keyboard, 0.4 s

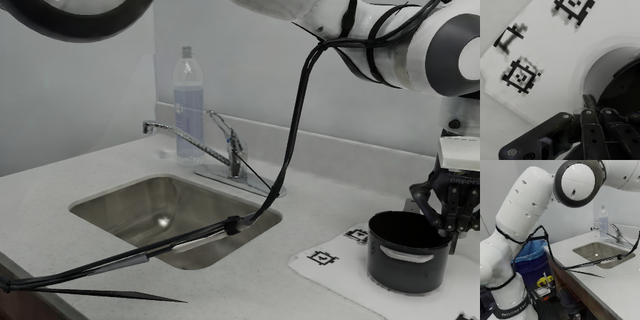R 295 319 546, -3 100 1, -98 -3 20, 3. Camera 530, 0 33 94, 100 0 0

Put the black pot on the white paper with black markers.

> d1 z32
